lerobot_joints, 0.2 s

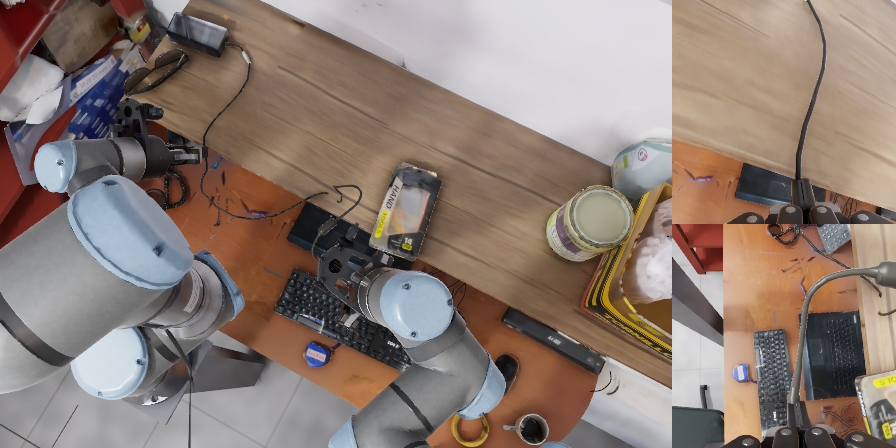R joints -22 -79 -134 -40 92 -20, 272 41 718, 9 28 -95, 100 -3 8, 3. L joints -23 -88 -155 -31 51 47, 377 420 603, 56 -29 -78, 21 -85 47, 3. Camera 131 -1 1724, 21 11 -97, 47 -88 0
{"right_j1.pos": -21.7, "right_j2.pos": -78.8, "right_j3.pos": -134.0, "right_j4.pos": -40.1, "right_j5.pos": 91.5, "right_j6.pos": -20.3, "right_grip.pos": 3, "left_j1.pos": -22.9, "left_j2.pos": -88.0, "left_j3.pos": -154.7, "left_j4.pos": -30.8, "left_j5.pos": 51.3, "left_j6.pos": 46.7, "left_grip.pos": 3}

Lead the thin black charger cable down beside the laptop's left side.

{"right_j1.pos": -21.4, "right_j2.pos": -81.4, "right_j3.pos": -134.2, "right_j4.pos": -37.3, "right_j5.pos": 91.6, "right_j6.pos": -20.2, "right_grip.pos": 0, "left_j1.pos": -22.9, "left_j2.pos": -88.0, "left_j3.pos": -154.7, "left_j4.pos": -30.8, "left_j5.pos": 51.3, "left_j6.pos": 46.7, "left_grip.pos": 1}
